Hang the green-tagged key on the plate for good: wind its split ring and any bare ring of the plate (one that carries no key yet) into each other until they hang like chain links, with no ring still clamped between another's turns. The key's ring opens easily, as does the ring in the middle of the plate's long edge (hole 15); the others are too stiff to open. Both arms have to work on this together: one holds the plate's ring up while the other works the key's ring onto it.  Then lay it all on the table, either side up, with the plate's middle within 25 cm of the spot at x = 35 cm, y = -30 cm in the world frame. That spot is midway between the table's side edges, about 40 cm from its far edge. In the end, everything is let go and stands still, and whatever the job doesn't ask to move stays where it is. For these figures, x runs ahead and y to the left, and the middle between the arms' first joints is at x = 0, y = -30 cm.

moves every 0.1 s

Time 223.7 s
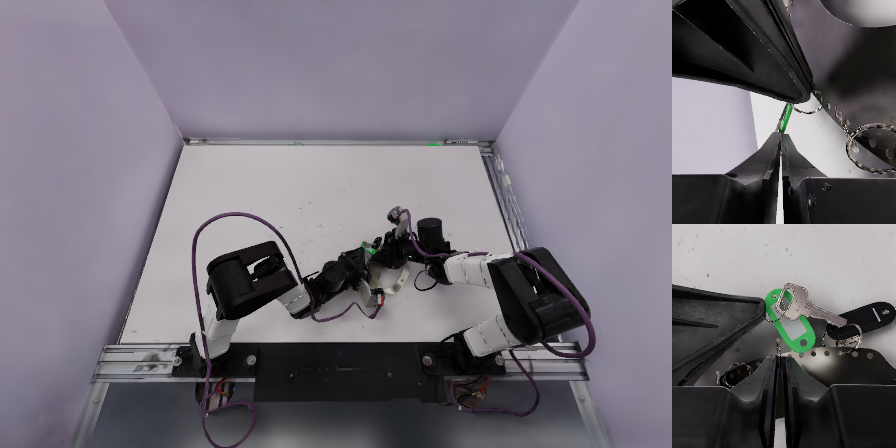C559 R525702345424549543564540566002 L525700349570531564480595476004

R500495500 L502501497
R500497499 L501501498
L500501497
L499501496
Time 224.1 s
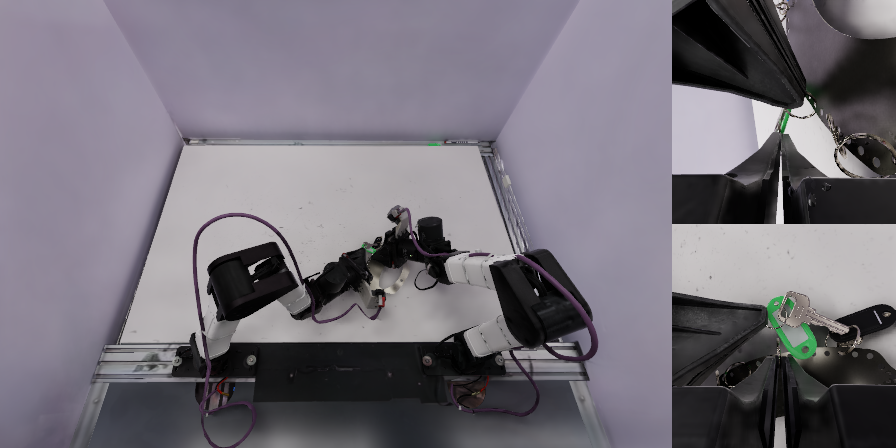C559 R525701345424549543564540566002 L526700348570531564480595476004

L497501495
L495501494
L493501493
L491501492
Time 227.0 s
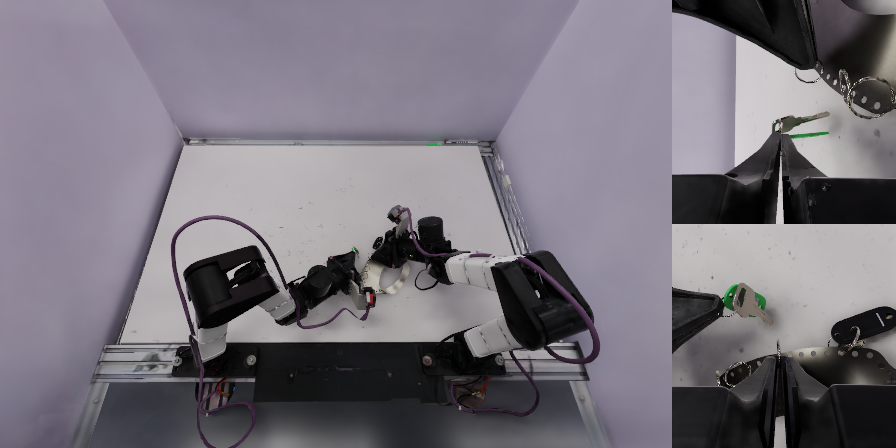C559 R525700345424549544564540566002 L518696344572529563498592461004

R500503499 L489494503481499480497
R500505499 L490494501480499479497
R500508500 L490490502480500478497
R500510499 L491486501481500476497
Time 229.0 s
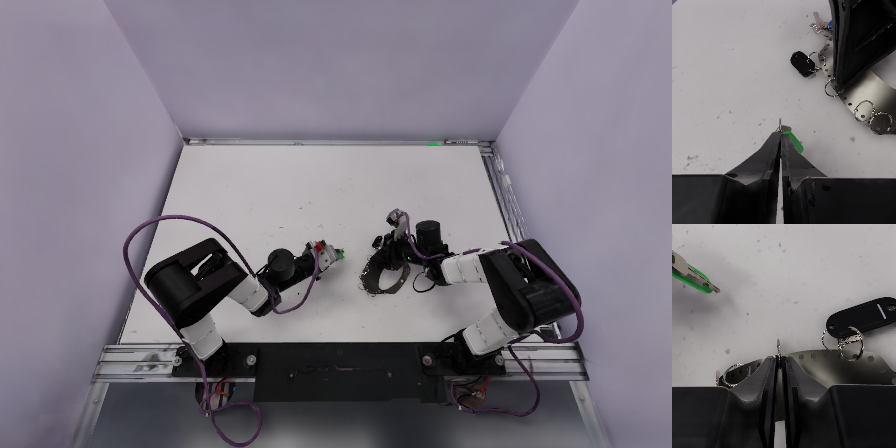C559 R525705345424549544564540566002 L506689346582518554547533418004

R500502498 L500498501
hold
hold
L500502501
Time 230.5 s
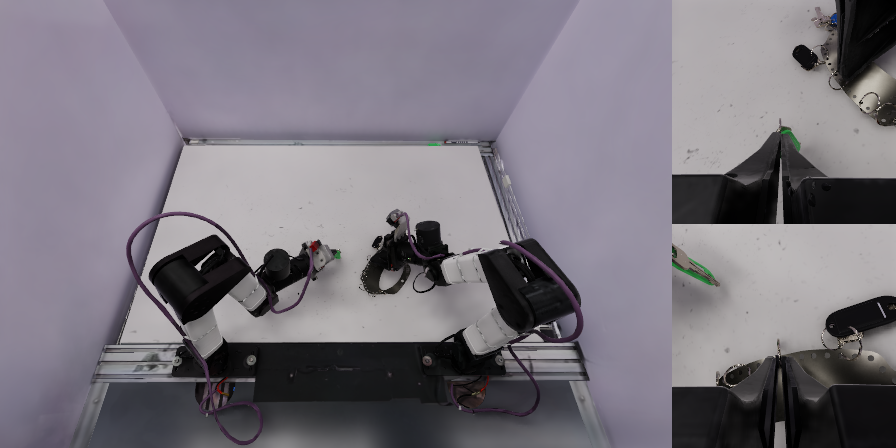C559 R525706345424549544564540566002 L504691347582518554547531417004

L496504500
L498503499501501501497
L502504499
L505503499
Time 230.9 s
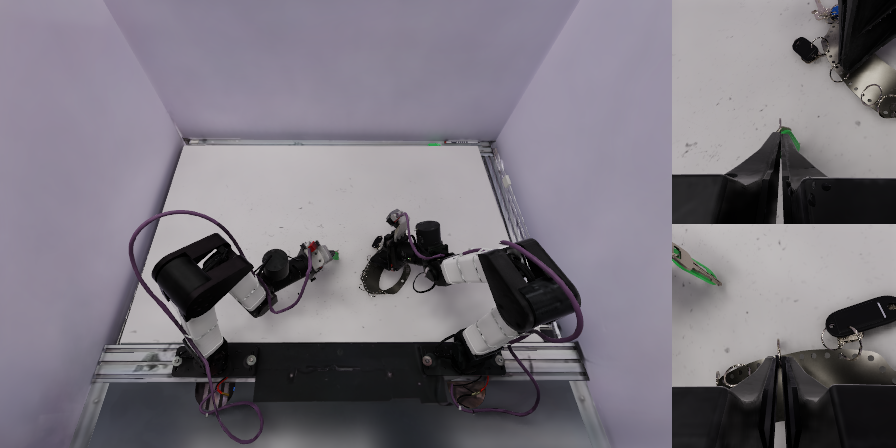C559 R525706345424549544564540566002 L503692346582519553547531417004

L510503499501501502497
L515502499
L516502500501500503497
L518503501501500504497
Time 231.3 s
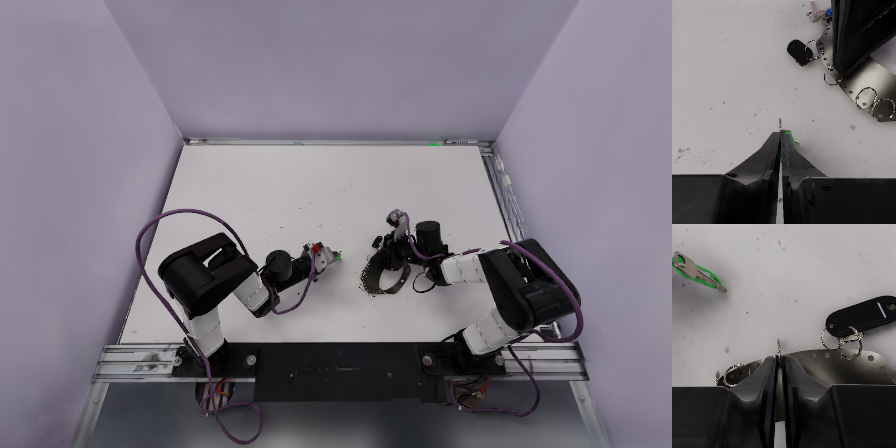C559 R525706345424549544564540566002 L506693346583519552545531417004

L516503502502500506497
L516504503503500508497
L516505502506500511497
L516506501509501514497
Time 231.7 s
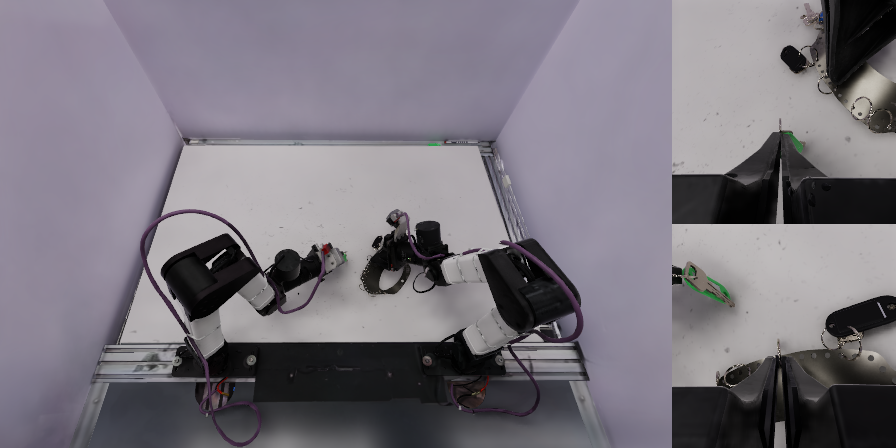C559 R525706345424549544564540566002 L510693346583521552543536417004

L515506500512502517497
L513506501514502517497
L509507501512502516497
L508507500511502516497
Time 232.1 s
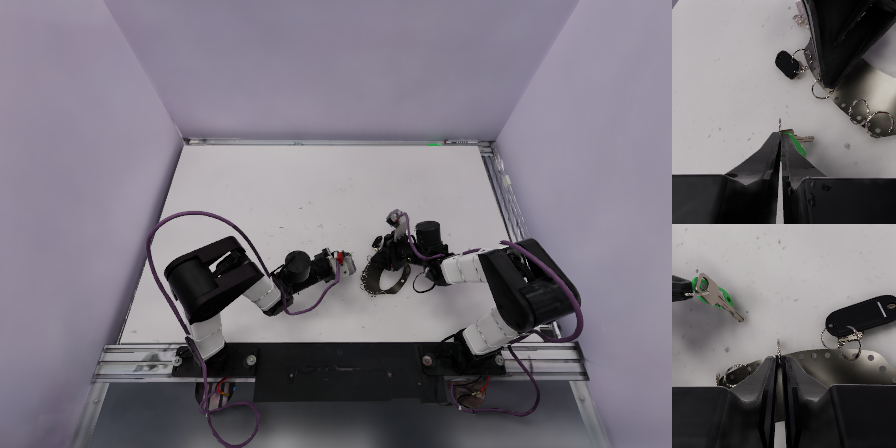C559 R525706345424549544564540566002 L514694345582525552535550421004

L508508501511502517497
L508509500511503518497
L507509499512503518497
L504508499508502515497
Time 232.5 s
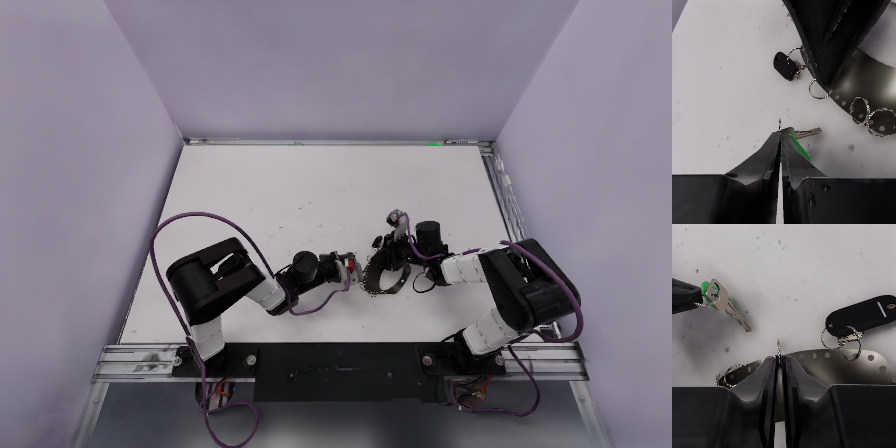C559 R525706345424549544564540566002 L516696345580529552525562426004

L502507500505501511497
L502502501503500507497
L504497502503500503497
L505494502503500502497
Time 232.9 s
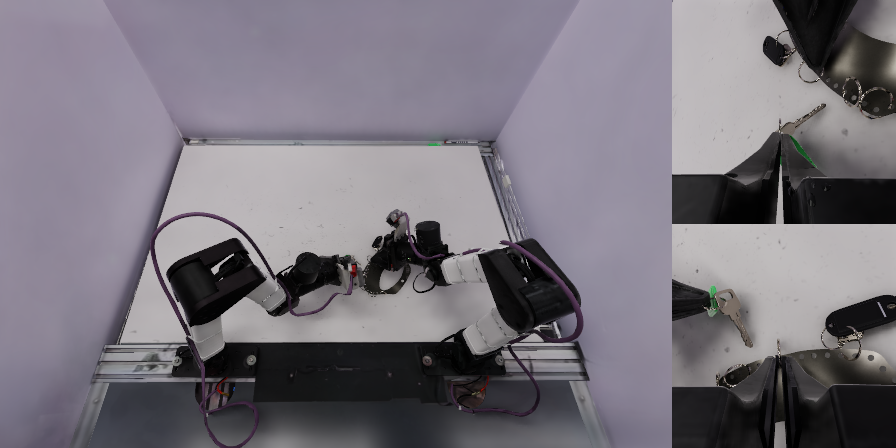C559 R525706345424549544564540566002 L515699344578534552521564426004

L506493502503500501497
L505493502
L504494501
L502495501
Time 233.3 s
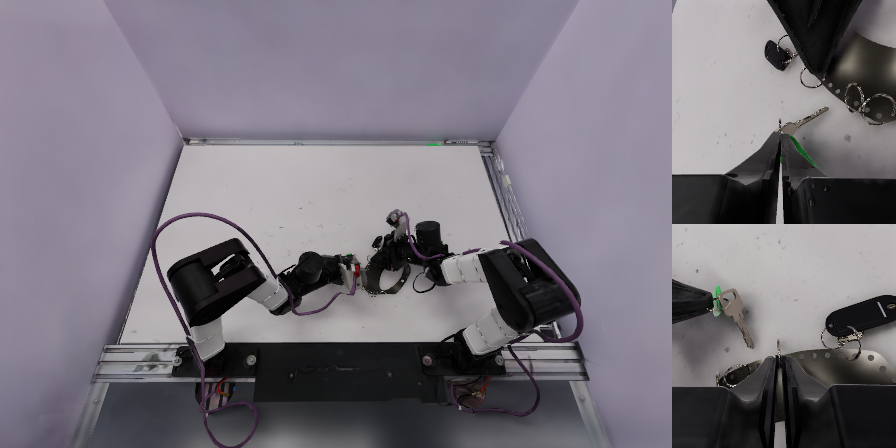C559 R525706345424549544564540566002 L516699344578535552519566427004

L501496500
L501495500
L501496500
L501497500
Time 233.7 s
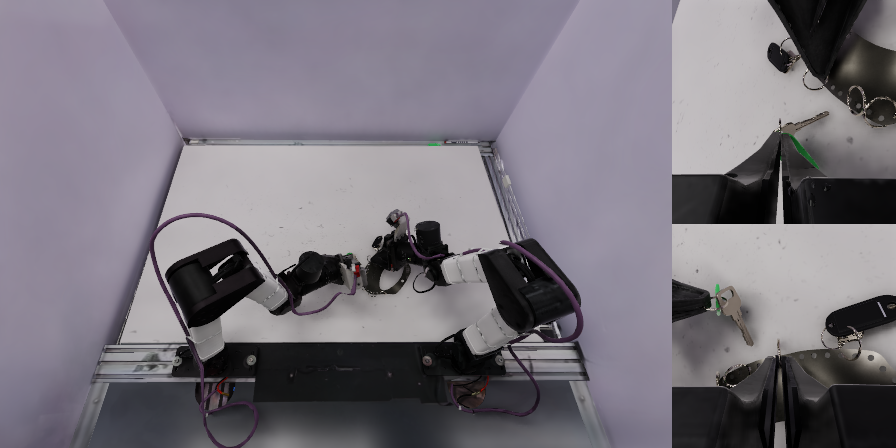C559 R525706345424549544564540566002 L517698345578534552520566428004

hold
hold
hold
L496494501501500498497
L492489502502500496497
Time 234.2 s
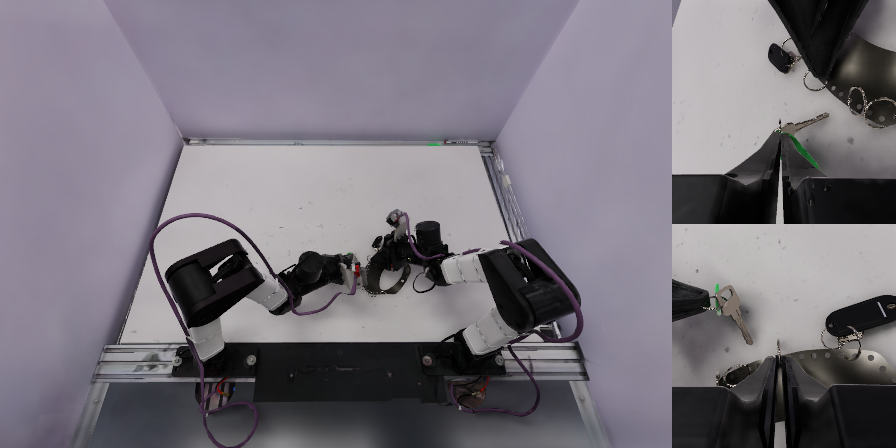C559 R525706345424549544564540566002 L517697345578533553520566428004

L487487504503500495497
L484490504503500495497
L478498505501500497497
L477502505
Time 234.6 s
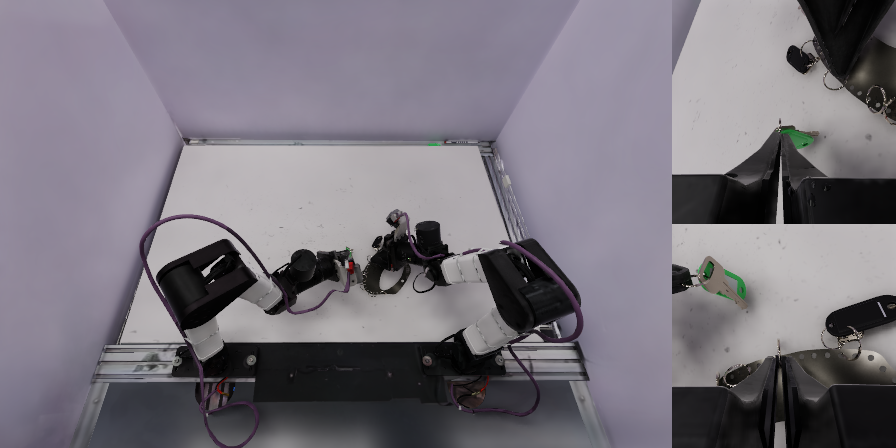C559 R525706345424549544564540566002 L513694346579529554524567430004

L477504505
L478504506
L480505507
L481507508501503500497
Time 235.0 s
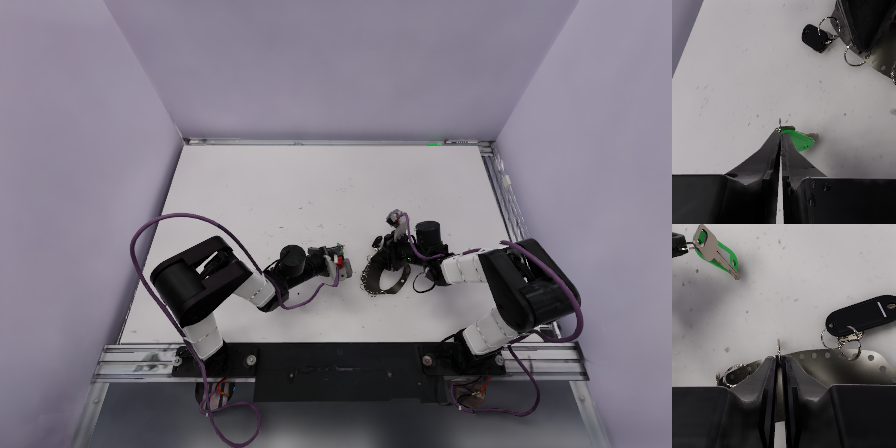C559 R525706345424549544564540566002 L507694350578528555525567430004

L485508506500503500497
L486510504500503501497
L493513503499503501497
L498515503498503502497
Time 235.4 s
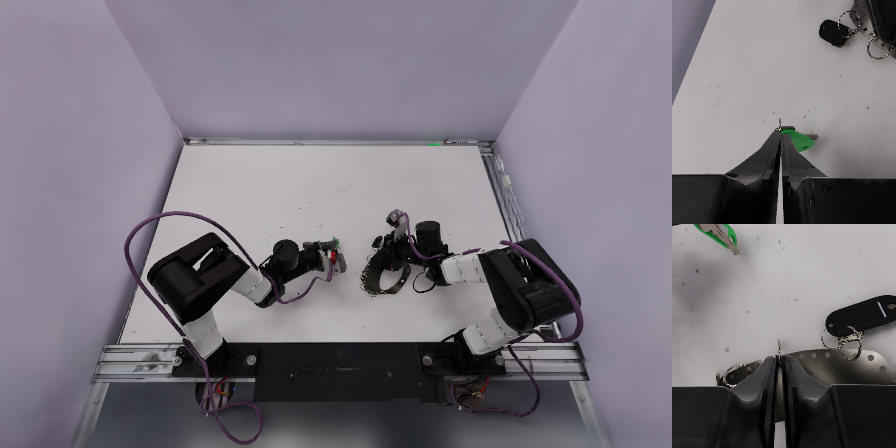C559 R525706345424549544564540566002 L505693353579526555526568431004

L504516505498503502497
L508512509498502501497
L512508510499502501497
L514509507
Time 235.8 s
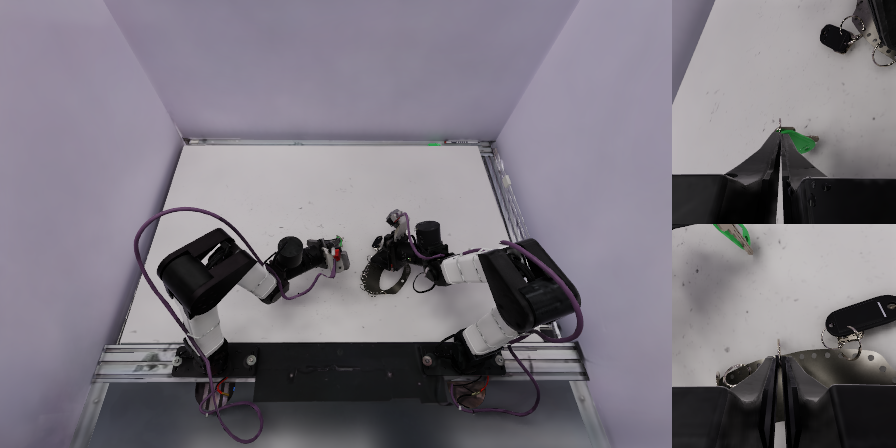C559 R525706345424549544564540566002 L508693356580525555525569432004

L515512499499502503497
L516516494500501505497
L515519488501501507497
L512518488502501509497
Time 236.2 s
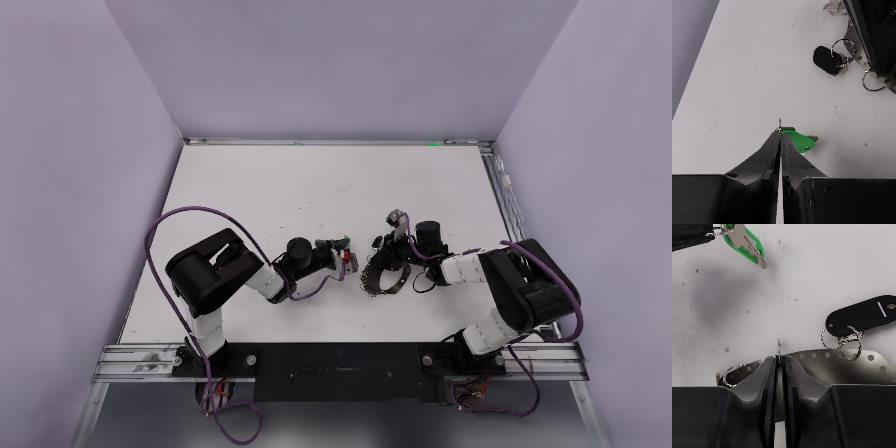C559 R525706345424549544564540566002 L514693354581524553523571433004

L509517489503500511497
L508517490504500512497
L508518490506501515497
L507518490507502518497
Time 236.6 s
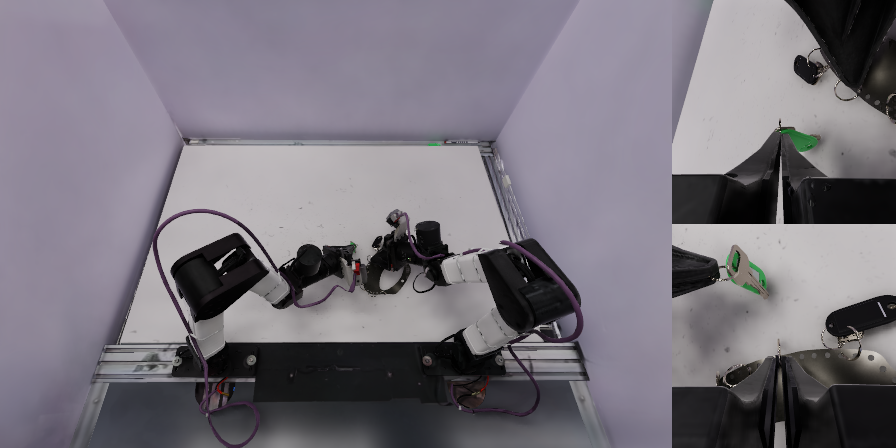C559 R525706345424549544564540566002 L518695349580529552514576437004

L506520491507503520497
L504520492507503520497
L499520494504502517497
L497521494502502516497
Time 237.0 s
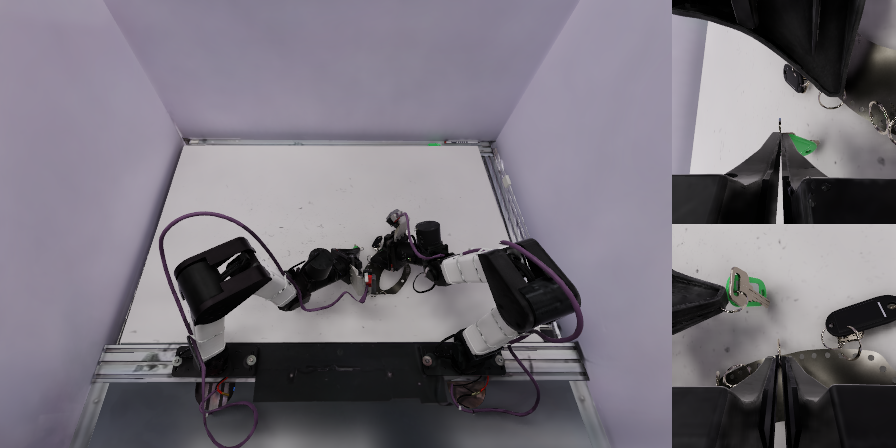C559 R525706345424549544564540566002 L522696347578534552502583444004

L496521494501502516497
L495521494500501514497
L495523493499501514497
L495523493499501515497
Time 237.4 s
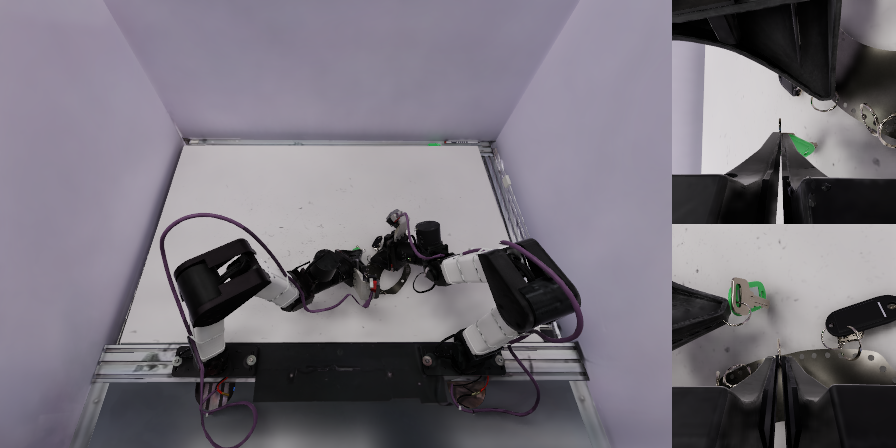C559 R525706345424549544564540566002 L524697346577538552494585447004

L495524494499501515497
L495523494499501514497
L496516497499501510497
L496512499499501506497
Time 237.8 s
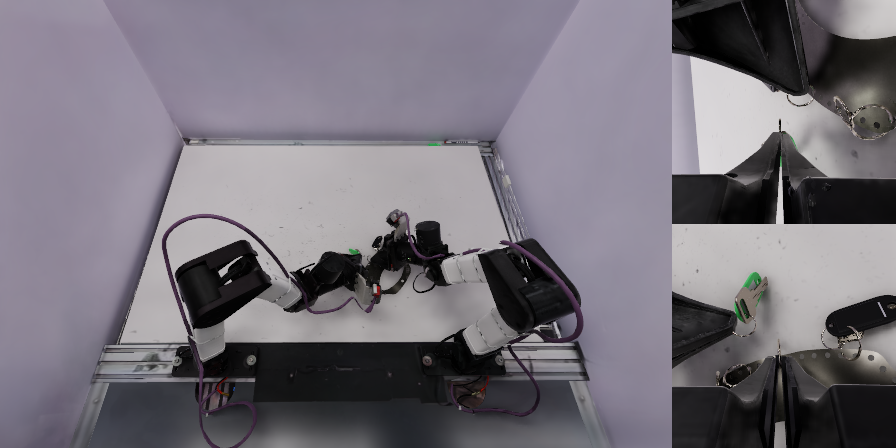C559 R525706345424549544564540566002 L523701344573545551485584447004

L496509500499500504497
L497508500499500503497
L496508500499500503497
L497507500
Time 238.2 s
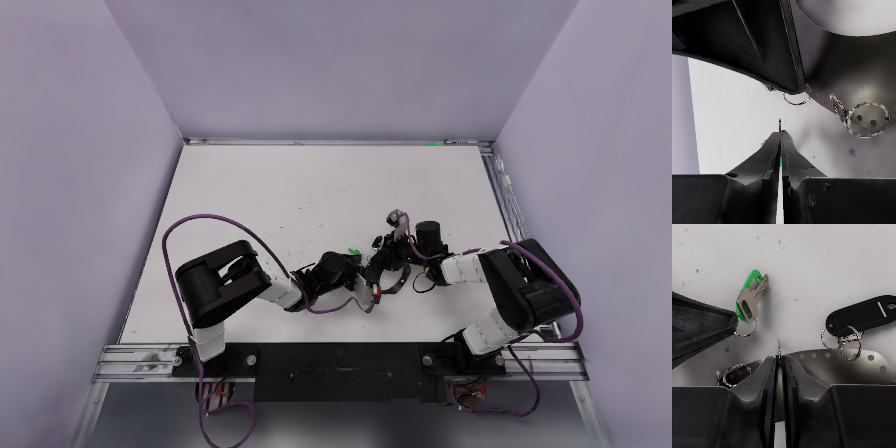C559 R525706345424549544564540566002 L523702344573546550483583447004

L497506500
L497506500
L498504501
L499503500
